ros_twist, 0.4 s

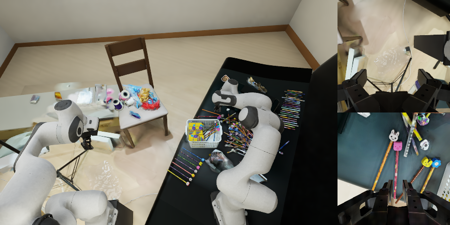R 691 -452 103, 1 17 -99, -99 13 2, 18. L 327 368 432, -2 -1 -100, -100 1 2, 85. Camera -155 -43 1369, 56 -2 -83, -7 -100 -3

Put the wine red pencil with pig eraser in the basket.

right_twist: {linear: {x: 0.006, y: -0.008, z: -0.106}, angular: {x: 0.37, y: 0.02, z: -0.12}}
right_gripper: {position: 0.018}
left_twist: {linear: {x: 0.000, y: 0.000, z: 0.000}, angular: {x: 0.00, y: 0.00, z: 0.00}}
left_gripper: {position: 0.085}
